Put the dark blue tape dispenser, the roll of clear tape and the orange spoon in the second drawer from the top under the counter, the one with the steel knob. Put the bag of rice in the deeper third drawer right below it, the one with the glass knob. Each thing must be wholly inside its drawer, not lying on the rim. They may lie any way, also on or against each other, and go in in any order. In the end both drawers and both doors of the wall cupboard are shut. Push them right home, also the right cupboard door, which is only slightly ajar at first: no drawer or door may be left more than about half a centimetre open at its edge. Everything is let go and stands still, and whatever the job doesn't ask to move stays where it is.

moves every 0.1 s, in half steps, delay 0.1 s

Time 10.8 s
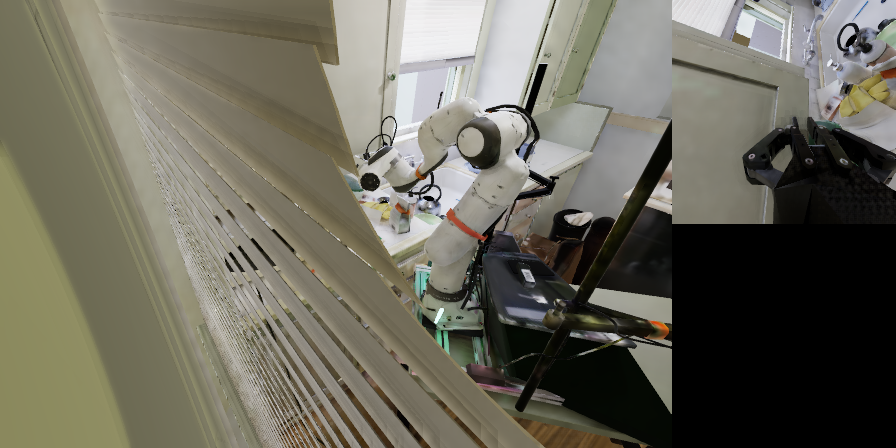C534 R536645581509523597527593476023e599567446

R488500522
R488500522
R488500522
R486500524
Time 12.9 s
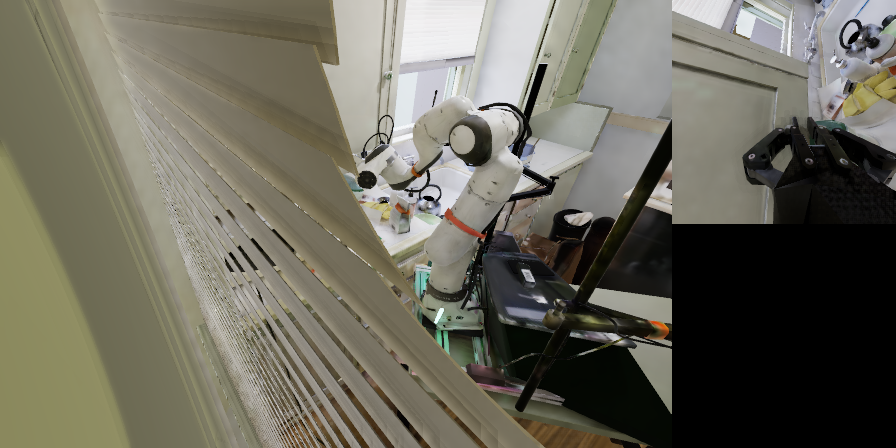C534 R534646585509523597527593475023e596567450

R514614396490500492500
R524624370490502492500
R533624357492502490500
R541618351492504490500
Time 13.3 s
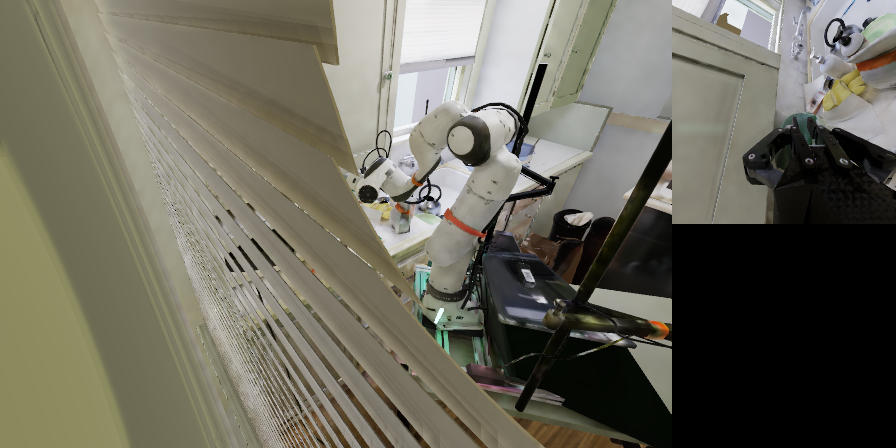C534 R534660575508529595531590470023e595567450

R545614351492502492500
R547610351492502492500
R549608353492502492500
R549608357494502492500
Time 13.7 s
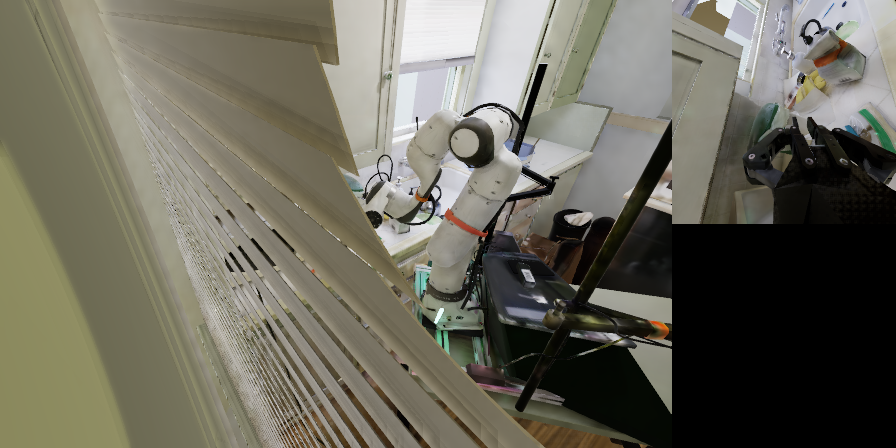C534 R537681555508536593536586463023e593567449

R547610361494502490500
R544618369494502490500
R538626375494500488500
R532636387494500488500
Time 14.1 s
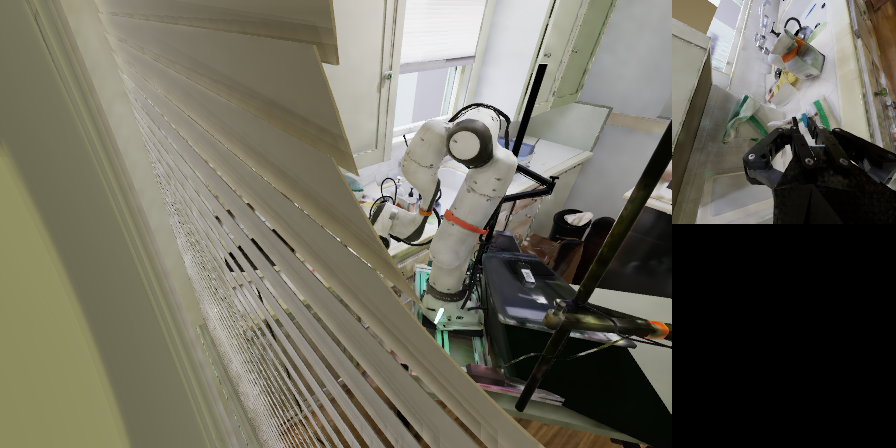C534 R543702531508544590540581457023e586568451

R526646398494500488500
R518658410494498488500
R508666418494498488500
R499676430496498488500
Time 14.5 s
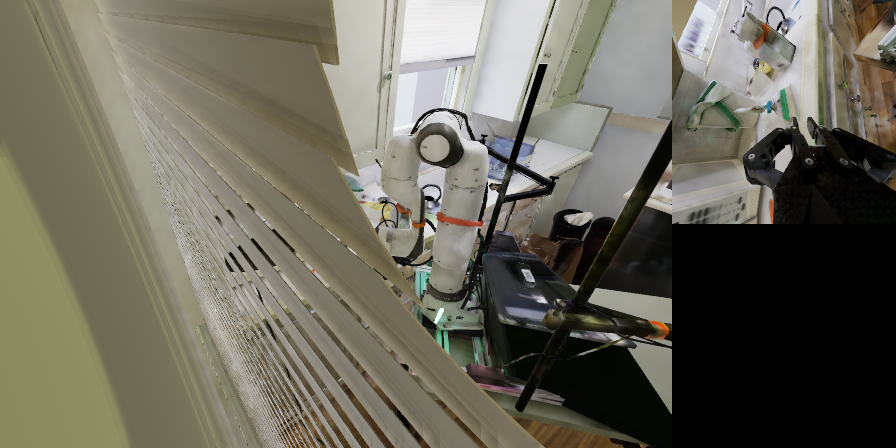C534 R546723515507550586545576453023e565574459

R493684440496498488500
R487690450496496488500
R485696456496492490500
R483694466498490492500
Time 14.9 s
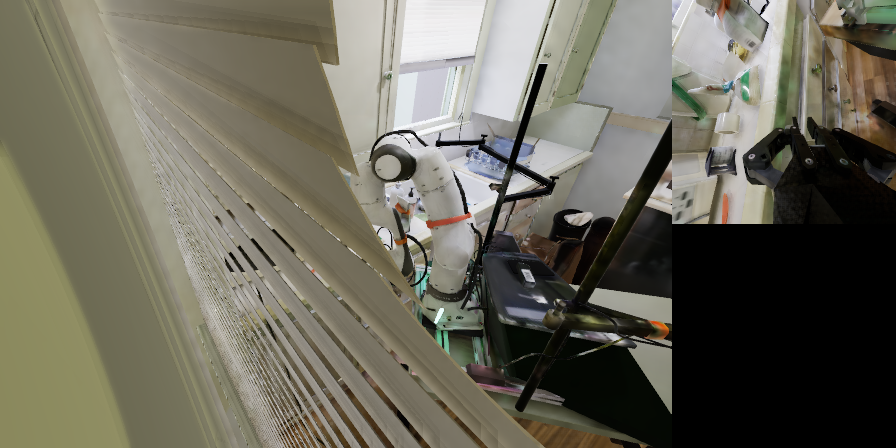C534 R544748505509555583550570448023e538593468

R485690472500488494500
R486684484502486494500
R486678492502486496500
R484674498504484498500
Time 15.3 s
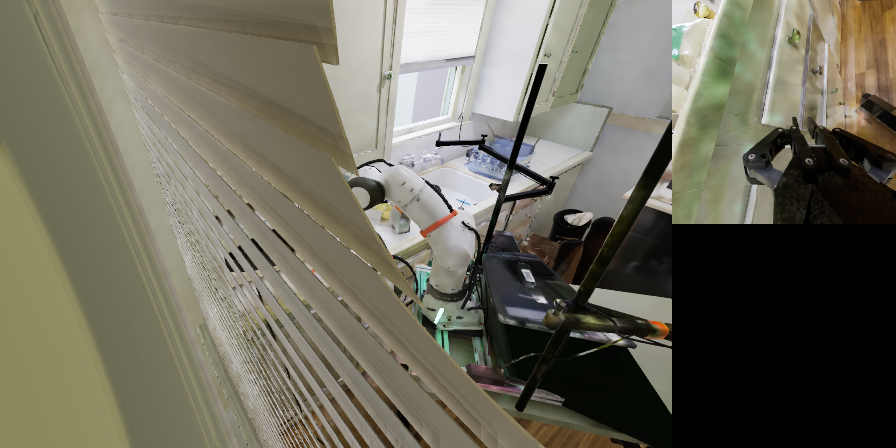C534 R542775499506559580555565447023e522620472

R482670502504484500500
R480670502504482502500
R478670502504482502500
R478664502504482502500
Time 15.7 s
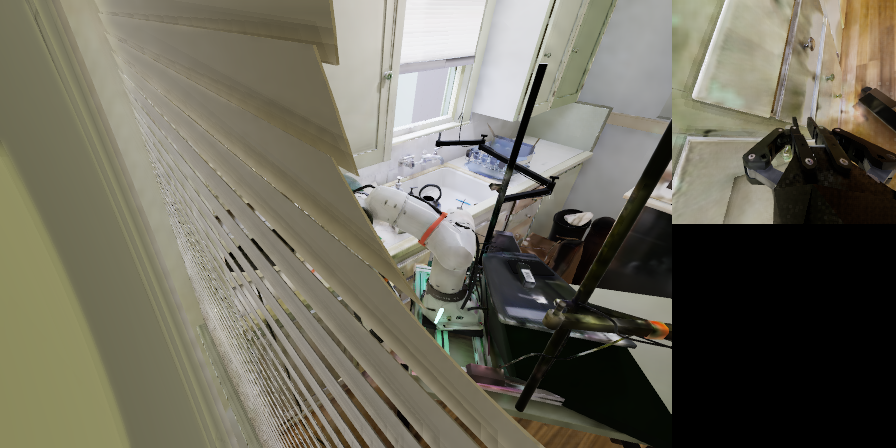C534 R540800498502561579560563450023e516645472

R480658500502482502500
R480634504502484502500
R480614506502486502500
R476596514502488500500
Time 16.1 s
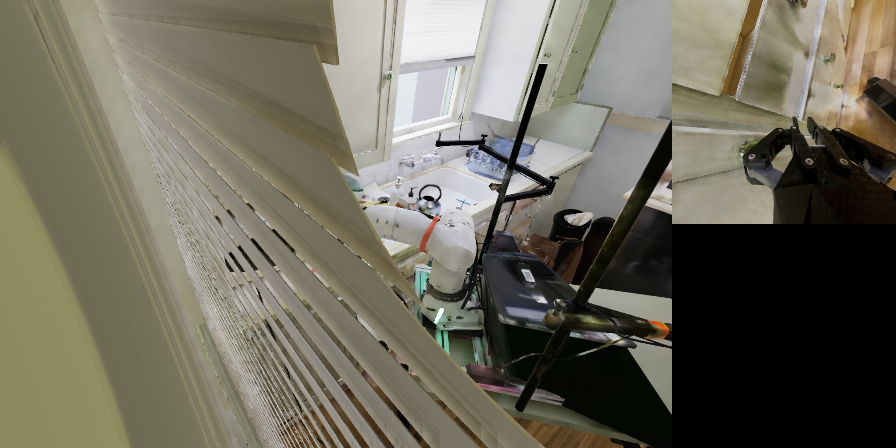C534 R537822498495562578562563454023e517666469

R470586521500488500500
R474558518500490498500
R482534512502492498500
R490514504502494498500
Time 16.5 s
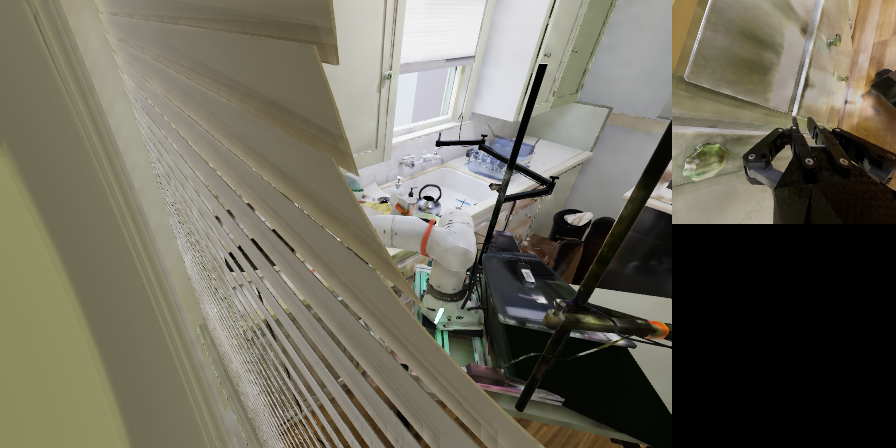C534 R535833500492562578563564456023e520676469

R494504498502494496500
R494498498502494496500
R494496498502494496500
R496496498
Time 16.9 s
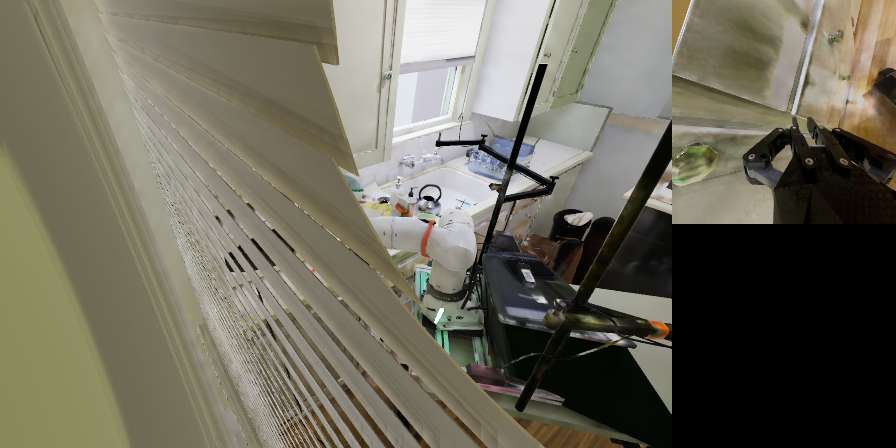C534 R534836501491562578563564457023e521678468

R498496500
hold
R502496502
R504496502
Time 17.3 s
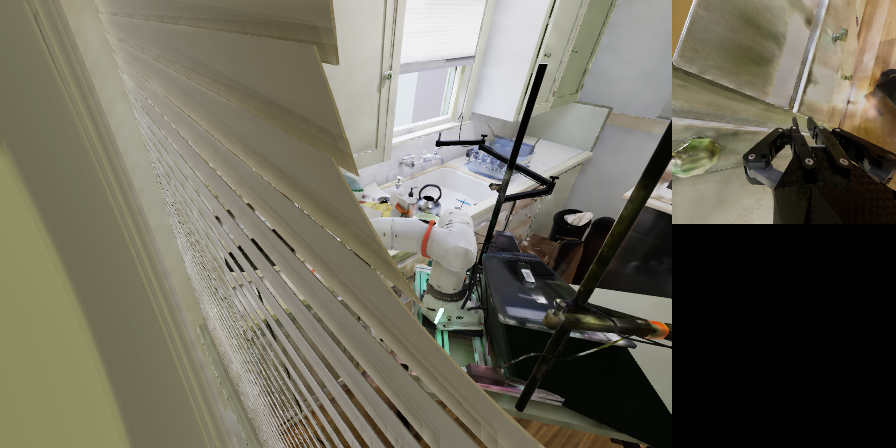C534 R533835501489561578565564459023e520678467

R504496500
R504498500
R504496500
R500500512
R496502524
R493508530
R491514532
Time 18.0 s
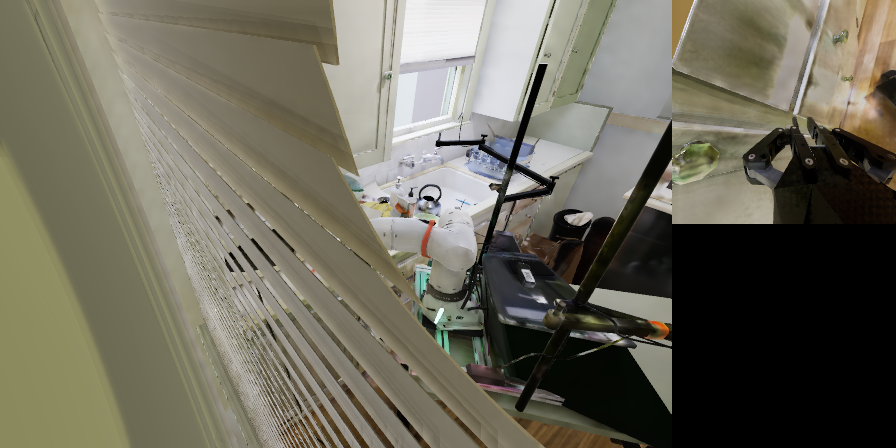C534 R533835503490561579565564459023e520679467

R491516528
R494520522
R500524518
R504528516
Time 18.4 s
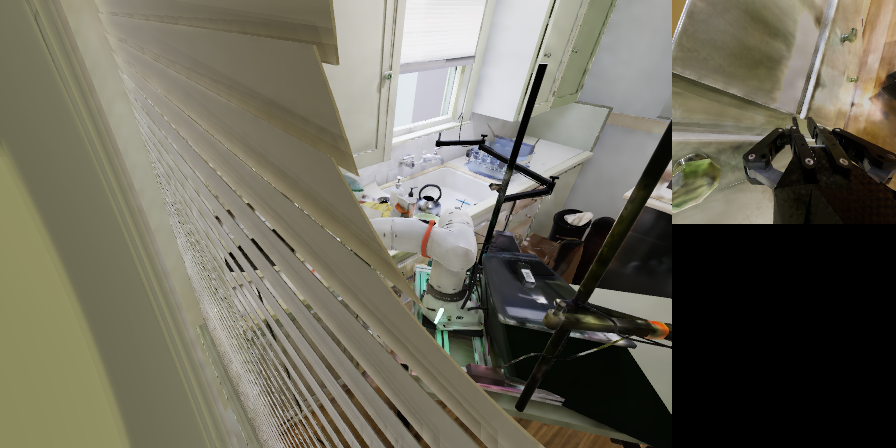C534 R532836507490561579565564459023e521679467

R508532514
R510534512
R510530512
R510526510
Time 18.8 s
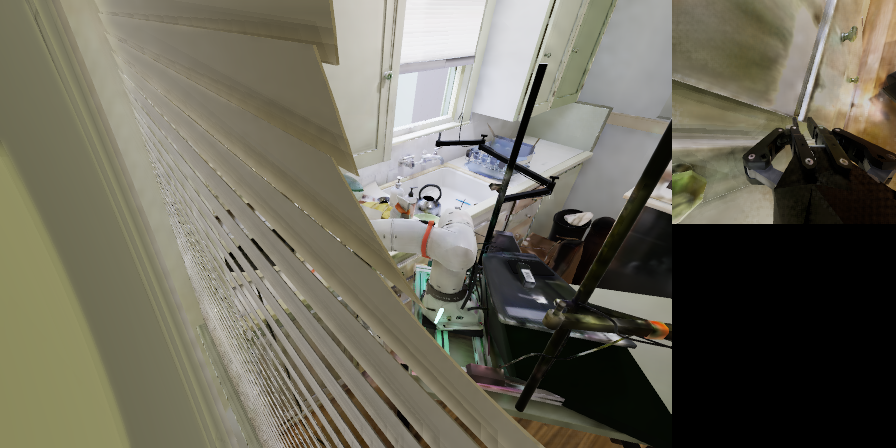C534 R533838508490561579565564459023e521681468

R512522502
R514518494
R518516482496502500500
R523514472496504498500
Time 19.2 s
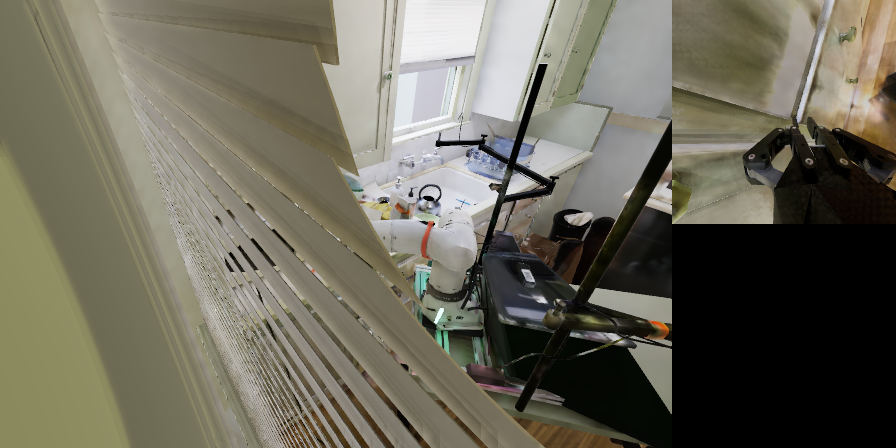C534 R534839508491561579565564459023e522682468

R535514457494508492500
R547514443492514488500
R563514421490520480500
R574512407486524476500
R582512396482530476500
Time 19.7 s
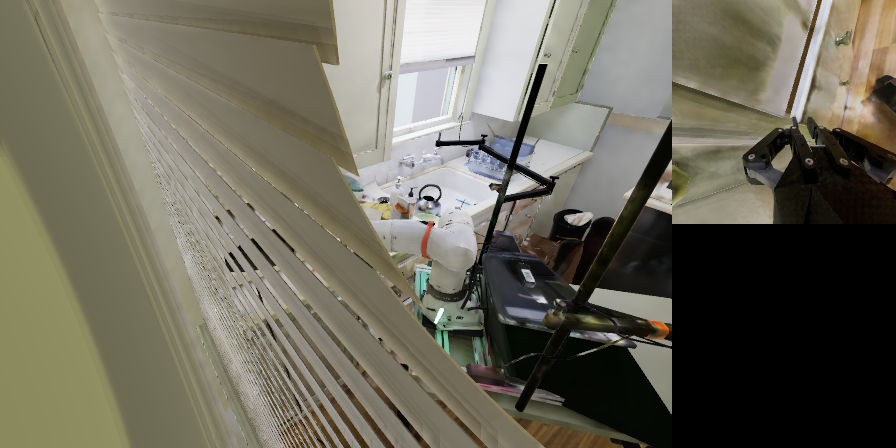C534 R536839504497561579566560456024e522682467

R584512392480532476500
R582512394478536480500e504498520
R580512397478538482500e504500520
R580512399480538484500
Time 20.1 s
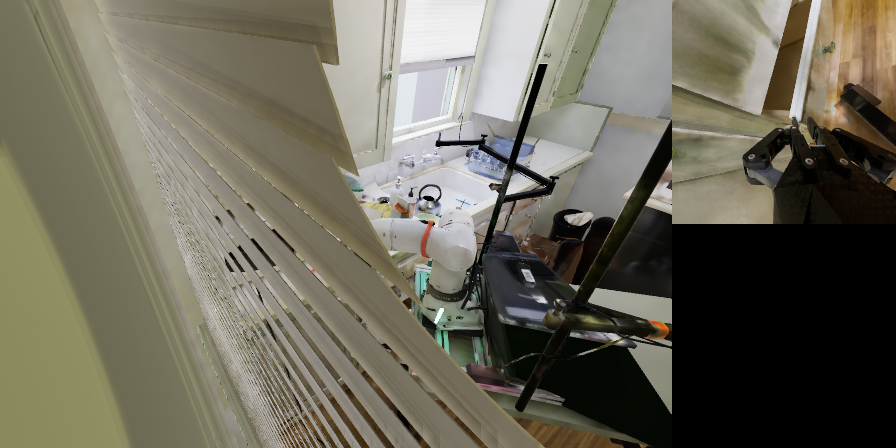C534 R545839492514565575565551444024e522681468

R578510401480538484500
R578510401482540486500
R578510401482542486500e510512522
R578510401484544488500e510514518
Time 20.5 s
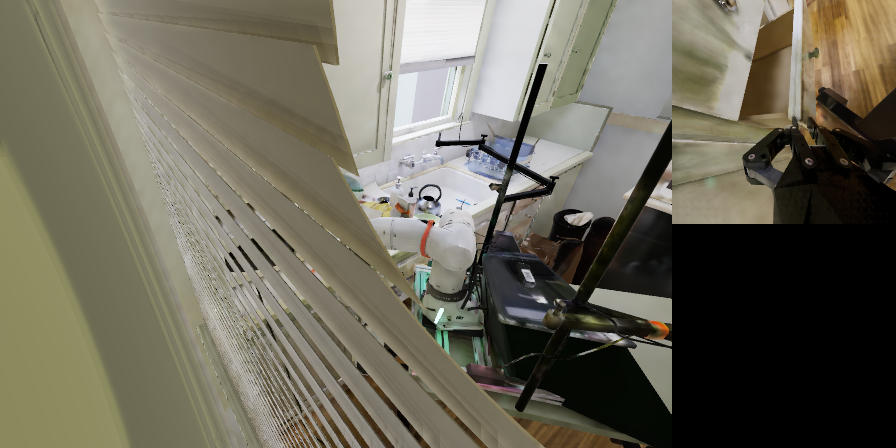C534 R552839482527568568558545432024e522681468

R580510401486544488500
R565510423488536490500
R549508445490530492500
R523500470492520494500e502498514
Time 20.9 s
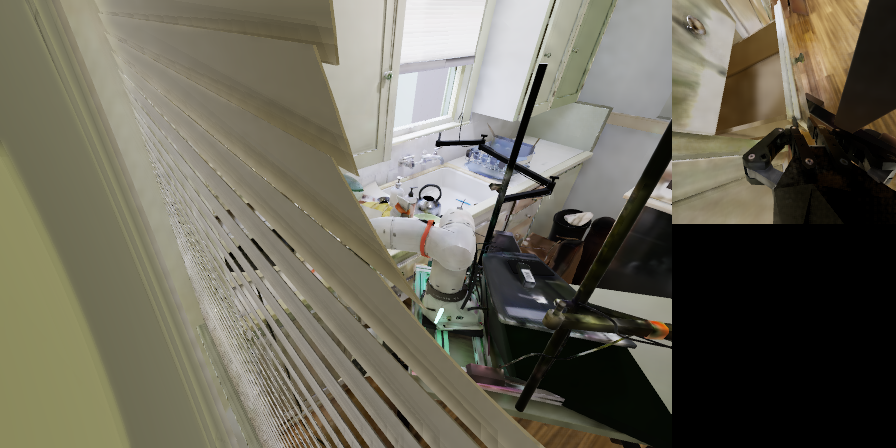C534 R559839471542569559546539420024e522681469

R500490488494514494500e496486508
R484470482496508496500
R469450471
R476452474
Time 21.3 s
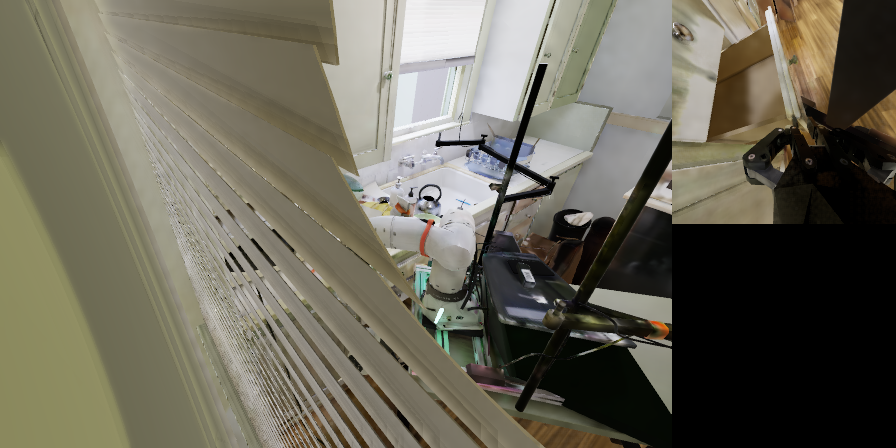C534 R560839467549570552540535415024e522680470

R486460482e482464486
R498470496e486474486
R506478504
R508484506
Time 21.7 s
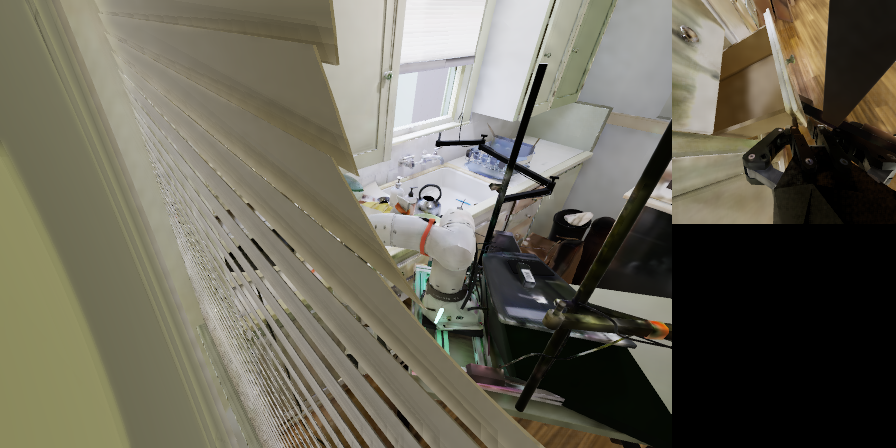C534 R556835463549571551539534415024e520676469

R506486508
R504488508
R500490506
R498494504
